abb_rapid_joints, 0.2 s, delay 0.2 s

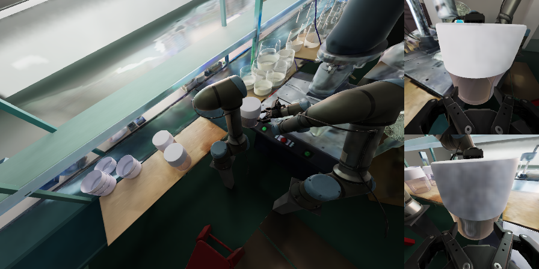R joints -52 -116 -125 15 135 -36, 418 127 138, -4 87 -48, 100 5 0, 88. L joints -43 -98 -119 -102 51 152, 412 272 138, 4 -87 -48, -100 -5 0, 88. Camera -327 -4 966, 41 47 -79, 48 -84 -25
T_ROB_R: MoveAbsJ [-51.6,-115.6,-125.5,15.1,135.4,-35.9], vmax, fine, tool0;
T_ROB_R: g_MoveTo 87.6;
T_ROB_L: MoveAbsJ [-43.0,-98.0,-118.7,-102.4,50.7,151.8], vmax, fine, tool0;
T_ROB_L: g_MoveTo 87.6;

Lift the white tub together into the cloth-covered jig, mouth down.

T_ROB_R: MoveAbsJ [-63.0,-109.0,-137.8,21.5,136.1,-35.8], vmax, fine, tool0;
T_ROB_L: MoveAbsJ [-61.4,-100.1,-116.8,-98.8,45.1,145.6], vmax, fine, tool0;
T_ROB_L: g_MoveTo 87.3;
